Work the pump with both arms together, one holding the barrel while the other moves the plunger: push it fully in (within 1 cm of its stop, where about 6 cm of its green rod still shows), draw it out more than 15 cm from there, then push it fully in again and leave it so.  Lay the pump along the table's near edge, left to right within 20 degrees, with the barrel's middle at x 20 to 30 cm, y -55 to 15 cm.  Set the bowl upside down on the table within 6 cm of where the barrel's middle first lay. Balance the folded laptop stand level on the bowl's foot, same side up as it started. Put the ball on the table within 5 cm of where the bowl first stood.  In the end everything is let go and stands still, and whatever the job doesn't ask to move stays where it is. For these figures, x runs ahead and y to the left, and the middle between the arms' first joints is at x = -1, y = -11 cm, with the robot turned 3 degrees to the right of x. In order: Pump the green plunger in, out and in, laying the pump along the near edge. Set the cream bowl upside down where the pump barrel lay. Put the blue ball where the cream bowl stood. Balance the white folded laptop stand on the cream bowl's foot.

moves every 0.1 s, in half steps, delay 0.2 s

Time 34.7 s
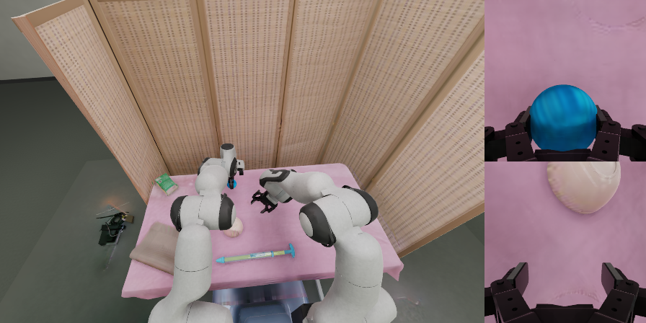C548 R514759399444582491424453546075e563628318 L472759441500600500509500400051e461648332

R678482512540414484500 L635500444
R672478513540414484500 L649500436
R670476516538412483500 L650498434
R672478517538410483500 L644498435501494503490
R672484520534404483500 L639500437502494504490
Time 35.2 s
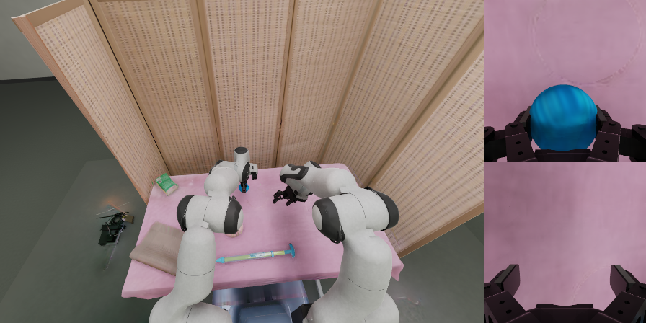C548 R548756403457590489411456485085e572626317 L495759433502600499507499400051e468645328

R674490521531400484500 L637500440502496504490
R676498522526396483500 L636502442501496505490
R676506527523394481500 L635504444501496505490
R676514530520392479500 L620520453503496507490
R677522532520392479500 L604538460503496507490
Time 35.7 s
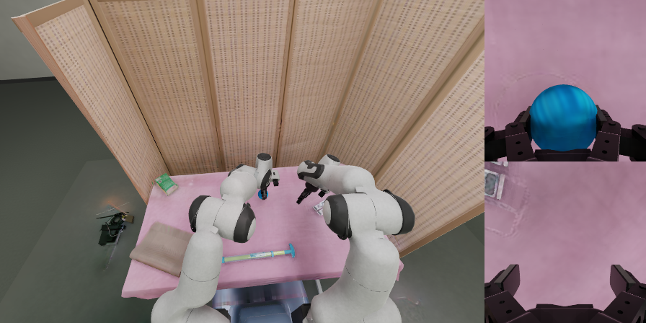C548 R580753407472595490438474426085e580625317 L524759420503600499508499400051e478643324

R676526534518390478500 L562558482503496507490
R679528536520390479500 L528576500503496507490
R674528537520396479500 L502574515503496507490
R665526537520402479500 L494564522503494507490
R633524531516420482500 L494542525505496508490
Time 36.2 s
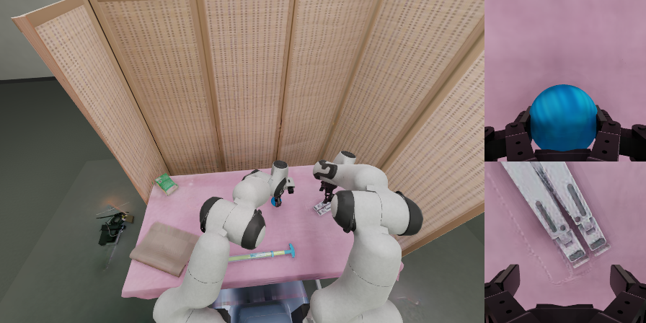C548 R612754411488599492500492400085e588628320 L541764411503600498507498400051e485645322

R605520528512436484500 L496522526506496506490
R562516521507460488500 L499512525506496506490
R534514518503478490500 L499508525506496506490
R517512515500488493500 L498510522505496508490
R512512512500492493500 L498510522503496507490
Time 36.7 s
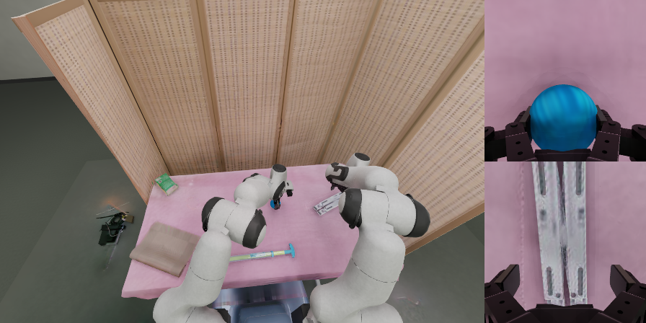C548 R633755415496600500540501409085e594631321 L540770410503600498508498400051e486648324

R515512509498494492500 L501510522504496505490
R519514507498496492500 L502510515
R516512508499498495500 L502510508
R510510506 L501506503
R507506504
